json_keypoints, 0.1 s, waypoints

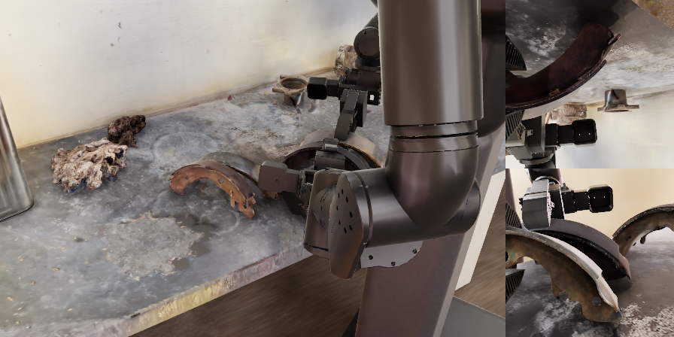R 214 -161 65, -22 94 -25, 4 -25 -97, 35. L 219 -110 64, 43 -87 -22, 3 -23 97, 34. Camera -166 719 635, 47 -68 -56, -82 -57 0
{"right": {"points": [240.5, -274.0, 94.6, 212.6, -154.2, 91.5, 214.6, -167.6, 38.4]}, "left": {"points": [166.5, -4.9, 90.1, 219.4, -115.9, 90.1, 217.9, -103.4, 37.3]}}

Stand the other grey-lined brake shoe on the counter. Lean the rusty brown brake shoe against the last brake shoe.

{"right": {"points": [240.1, -271.9, 94.0, 212.8, -156.3, 73.8, 213.6, -161.3, 54.5]}, "left": {"points": [166.9, -6.7, 90.2, 219.4, -113.8, 73.3, 218.8, -109.1, 53.8]}}
